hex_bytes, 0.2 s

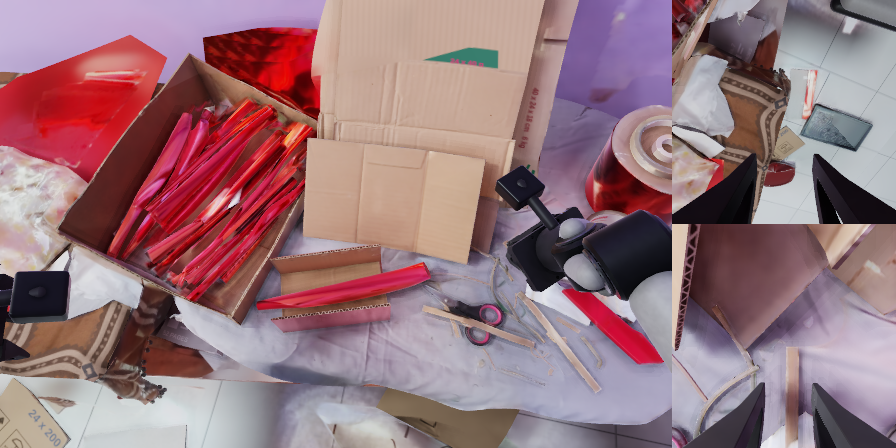R 196 639 250, -20 93 32, 85 0 52, 29. L -386 463 108, 0 100 0, 16 0 -99, 35. Camera 664, -9 90 43, 99 10 0

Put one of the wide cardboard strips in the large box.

8007FD825801801809A6C800800800800800800984
